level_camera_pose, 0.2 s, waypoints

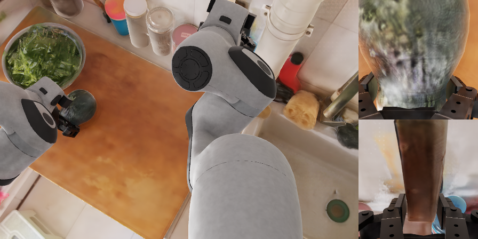R 128 654 463, 34 66 67, 89 1 -46, 32. L -327 890 323, 17 97 20, 75 0 -66, 65. Camera 940, 0 94 35, 100 0 0
R532664366534566567589501454032 L418723331517597520575500434065

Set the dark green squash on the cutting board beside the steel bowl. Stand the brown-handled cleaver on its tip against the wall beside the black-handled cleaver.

R531665371531563571592498462000 L418723330517597519575500434025
